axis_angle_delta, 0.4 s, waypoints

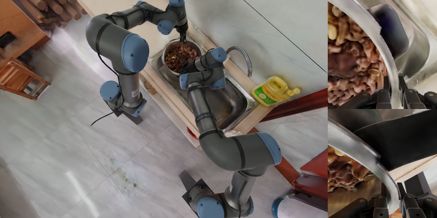R 388 245 837, -41 39 -83, -74 -67 5, 17. L 580 405 834, 14 -21 -97, 73 68 -4, 15. Camera 27 -29 1819, 14 17 -97, 76 -65 0

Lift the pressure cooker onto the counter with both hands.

right position: -2.0 2.0 7.2; rotation: 0.63 -0.22 0.75 3.9; gripper: 0.0
left position: -2.6 2.8 7.6; rotation: 0.52 -0.24 0.82 3.1; gripper: 0.0
